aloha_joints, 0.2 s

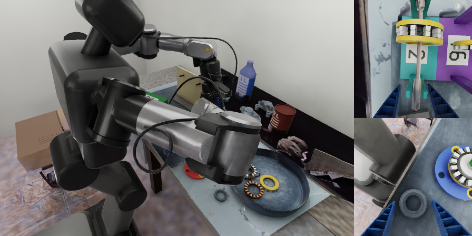R joints -64 -84 76 -129 70 -52 17, 190 -122 23, -28 49 -82, 86 51 1, 54. L joints -98 24 -74 -53 -75 -72 -47, 465 -66 76, 2 -33 -94, -100 1 -2, 38. Camera -111 -650 659, 42 67 -62, 84 -54 0
[-1.709, 0.421, -1.293, -0.923, -1.317, -1.249, -0.825, 0.37, -1.119, -1.467, 1.334, -2.247, 1.216, -0.913, 0.292, 0.54]

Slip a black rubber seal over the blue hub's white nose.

[-1.709, 0.421, -1.293, -0.923, -1.317, -1.249, -0.825, 0.38, -1.106, -1.444, 1.351, -2.237, 1.237, -0.898, 0.298, 0.52]
